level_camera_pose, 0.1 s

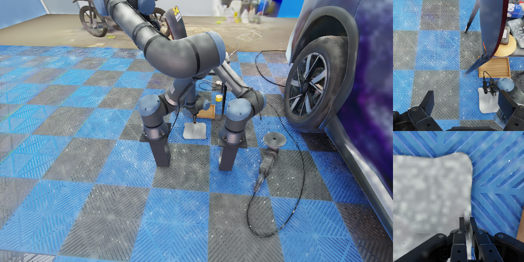R -16 1035 1089, 0 100 0, 1 0 100, 9. L -273 308 1051, 5 87 48, 100 -2 -7, 87. Camera 1054, 0 73 68, 100 0 0
R496759522500600500501500600009 L432577513505587548600498493087

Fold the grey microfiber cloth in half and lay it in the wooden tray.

R496755523500600500501500600000
